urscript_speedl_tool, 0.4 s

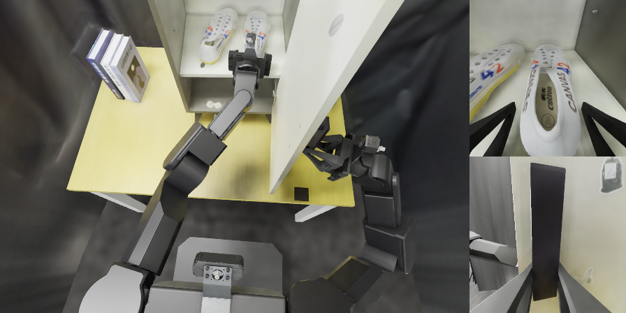R 166 493 227, -94 -18 30, 31 -1 95, 28. L 56 622 624, 13 33 94, 99 -1 -14, 90. Base. Camera 984, 0 93 37, 100 0 0

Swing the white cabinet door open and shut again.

speedl(in_tool([0.000, 0.000, 0.000, 0.00, 0.00, 0.00]), a=5) # right
rq_move(255) # right
speedl(in_tool([0.045, -0.011, -0.146, -0.03, 0.02, 0.02]), a=5) # left
rq_move(22) # left
set_base([0.000, 0.000, 0.000])
